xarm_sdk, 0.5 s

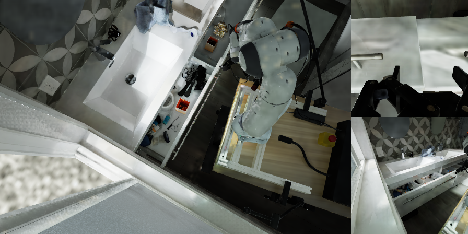R 226 -343 -101, 43 -9 -90, 22 98 1, 88. Camera 303 345 1194, 7 -20 -98, -94 -33 0
arm.set_servo_cartesian([226.4, -343.2, -101.3, 179.5, 26.1, 167.0])
arm.set_gripper_position(844)

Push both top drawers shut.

arm.set_servo_cartesian([345.8, -369.1, -102.7, 177.9, 33.0, 166.2])
arm.set_gripper_position(848)
